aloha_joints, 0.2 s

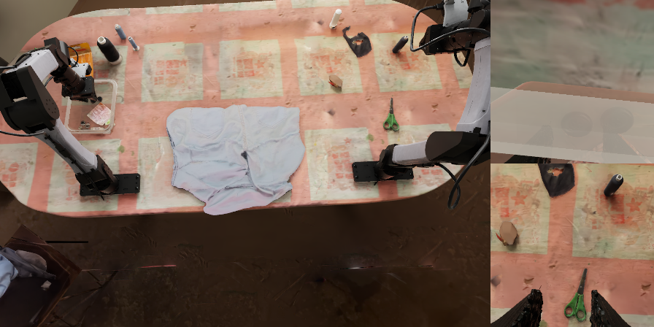R joints -13 78 99 -84 -5 -12, 280 -508 311, 46 -1 -89, 1 -100 1, 33. L joints 15 110 72 -52 0 11, 325 557 23, -2 0 -100, 7 -100 -1, 32. Camera -209 4 1010, 25 0 -97, -5 -100 -1
[0.268, 1.928, 1.256, -0.908, -0.008, 0.194, 0.35, -0.219, 1.358, 1.723, -1.458, -0.089, -0.218, 0.35]

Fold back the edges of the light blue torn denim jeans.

[0.268, 1.920, 1.261, -0.913, -0.009, 0.194, 0.35, -0.214, 1.353, 1.715, -1.459, -0.091, -0.213, 0.35]
